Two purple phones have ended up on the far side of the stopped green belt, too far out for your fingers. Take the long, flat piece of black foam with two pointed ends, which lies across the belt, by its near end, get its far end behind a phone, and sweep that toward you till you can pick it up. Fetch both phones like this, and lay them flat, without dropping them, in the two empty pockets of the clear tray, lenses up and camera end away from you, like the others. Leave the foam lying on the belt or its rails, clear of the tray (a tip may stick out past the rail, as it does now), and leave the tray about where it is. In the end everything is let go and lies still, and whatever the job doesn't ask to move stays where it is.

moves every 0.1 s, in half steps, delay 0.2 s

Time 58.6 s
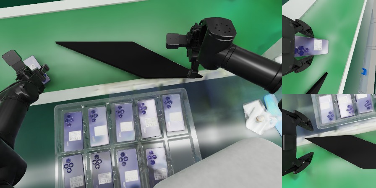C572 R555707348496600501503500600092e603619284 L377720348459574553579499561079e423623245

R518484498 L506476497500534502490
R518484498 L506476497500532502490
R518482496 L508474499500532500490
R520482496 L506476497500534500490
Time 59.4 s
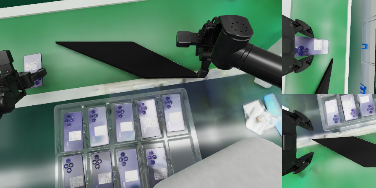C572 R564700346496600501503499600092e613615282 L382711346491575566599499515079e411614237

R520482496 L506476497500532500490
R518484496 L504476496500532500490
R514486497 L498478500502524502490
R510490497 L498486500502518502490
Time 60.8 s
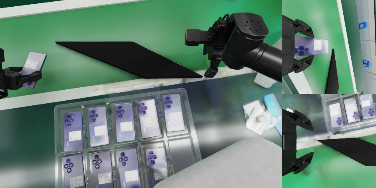C572 R569696345496600501503499600092e619613281 L385705345513575565598500480079e411611238

L772516530495570490490e532510541
L837508508495586488490e542512550
L717498499499554490490e525506530
L734490467499564492490e531504535
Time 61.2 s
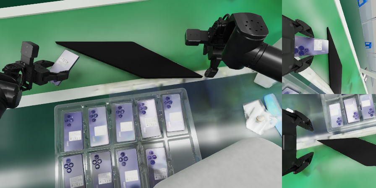C572 R569696345496600501503499600092e619613281 L435708349544575549579494439079e416612244

L805486411498596498490e546504546
L753480434499572492490e541506540
L730472398501576494490e545504540
L746470329504604502490e556500547
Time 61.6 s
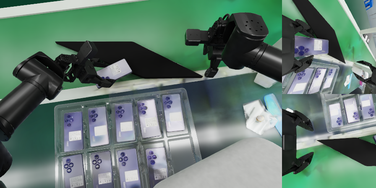C572 R569696345496600501503499600092e619613281 L487705337567572519537490408079e424613252

L709466368503578494490e549502538
L664466354504576498490e551498537
L644470300511602509490e565494542
L630464345506576501490e553498533
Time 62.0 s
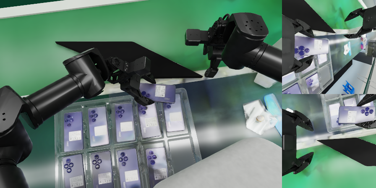C572 R569696345496600501503499600092e619613281 L521701310564575482481493402079e434613260

L583470357510570503490e550496527
L555476330519590510490e560490529
L568460299520604506490e577490535
L530472344521586508490e568490526
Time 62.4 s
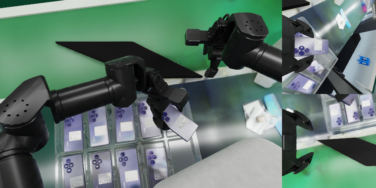C572 R569696345496600501503499600092e619613281 L541695279543580457432497427079e443612266

L510478386520568506490e555490519
L503484420516550503490e541492512
L500490454510530503490e526496506
L500496478502512500490e510500503
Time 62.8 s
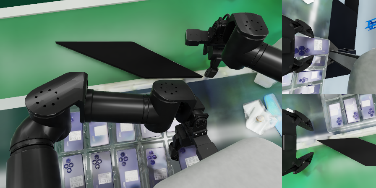C572 R569696345496600501503499600092e619613281 L547690249509589455402500480079e456610271

L501498494
hold
hold
hold
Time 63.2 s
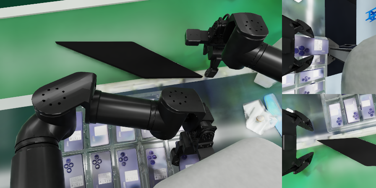C572 R569696345496600501503499600092e619613281 L547689246506589455401500485079e458610271

hold
L502506498
L500510498
L500520498
L500526498
L500528498e501532488
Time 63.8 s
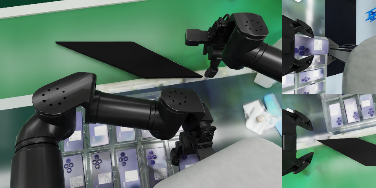C572 R569696345496600501503499600092e619613281 L547690246507589455401500485079e458611271

L502528498e501536486
L502526496
L500526500
L500528498
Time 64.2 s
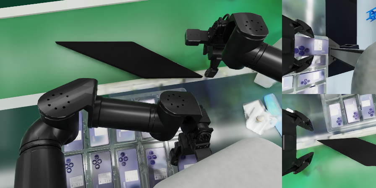C572 R569696345496600501503499600092e619613281 L547696246507589455401500486079e459615269

L502528498
L502528498e503532486
L500528498e501534484
L503526494
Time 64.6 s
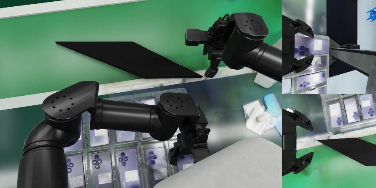C572 R569696345496600501503499600092e619613281 L547702247506590456401500486079e460618268

L502526498
L502528498
L500528498
L500528498e501528484
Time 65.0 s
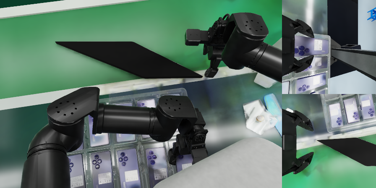C572 R569696345496600501503499600092e619613281 L547706246507589455401500485079e460623266

L500528498e502532480
L503526494
L500526498
L502524498
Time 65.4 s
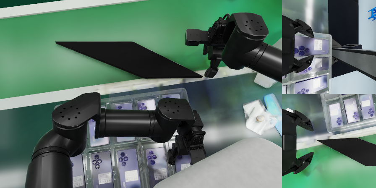C572 R569696345496600501503499600092e619613281 L547712246507589455401500486079e461627264

L500524498
L500522498e503522484
L500522500e504524482
L502520498
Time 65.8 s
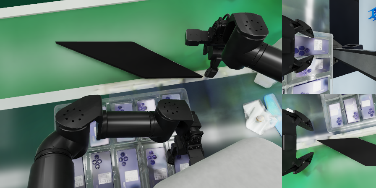C572 R569696345496600501503499600092e619613281 L547716247507589455401500486079e462629263

L500522498
L500518498
L500514498
L500508496498498500514e501516486
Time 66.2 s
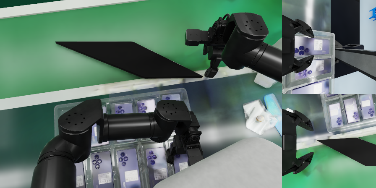C572 R569696345496600501503499600092e619613281 L547720247507589455401500485080e463632260

L500506496500498500507e499518486
L500504498500498502505
hold
L502496504
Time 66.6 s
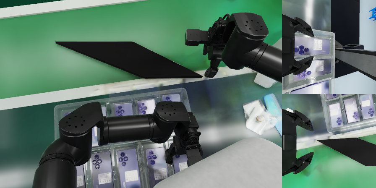C572 R569696345496600501503499600092e619613281 L547721247507589455401500485086e463634259

L501492506
L501484510e495506493
L499480508e493506493
L499480506
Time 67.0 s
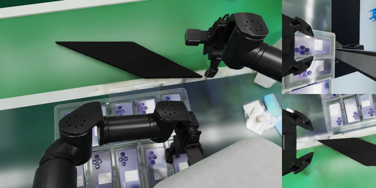C572 R569696345496600501503499600092e619613281 L547720248506589455401499485086e463634259

L497480508
L495478510
L497478508
L498478504500500500507
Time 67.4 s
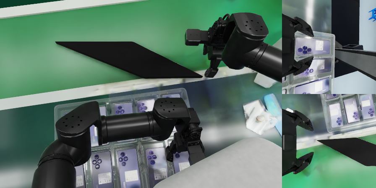C572 R569696345496600501503499600092e619613281 L547716250507589455401500485086e462633259

L498476502500500500507
L496476502500500500506
L498476502
L498476500
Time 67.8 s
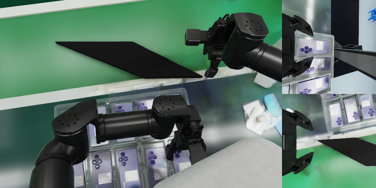C572 R569696345496600501503499600092e619613281 L547712250507589455401500484091e461632260

L498476500
L498482500
L498486502
L496492500
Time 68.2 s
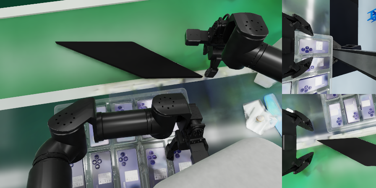C572 R569696345496600501503499600092e619613281 L547707250508589455401501484092e459631261

L496496500
hold
hold
hold
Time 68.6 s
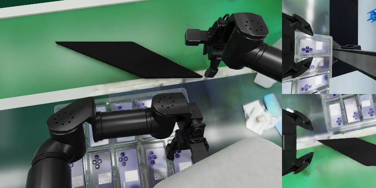C572 R569696345496600501503499600092e619613281 L547706250508589455401501484092e459631261

hold
hold
hold
hold
hold
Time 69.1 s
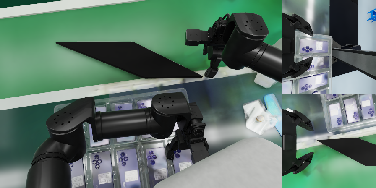C572 R569696345496600501503499600092e619613281 L547706250507589455401500484092e459631261

hold
hold
hold
hold
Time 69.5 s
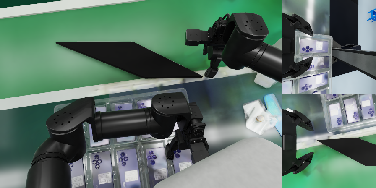C572 R569696345496600501503499600092e619613281 L546706250507589455401500484092e459631261

hold
hold
hold
hold
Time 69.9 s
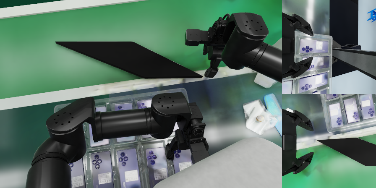C572 R569696345496600501503499600092e619613281 L547706250507589455401500484092e459631261

done
